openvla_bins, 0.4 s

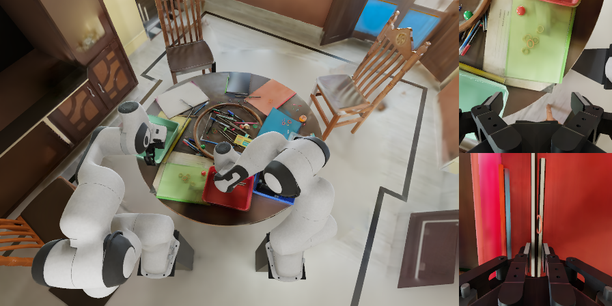R -28 147 1310, 0 52 86, -19 84 -51, 14. L -333 12 1083, 2 51 86, -1 86 -51, 85. Camera 1257, 1 -50 -87

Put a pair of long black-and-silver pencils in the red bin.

128 128 128 128 129 128 85 128 128 128 128 128 128 255
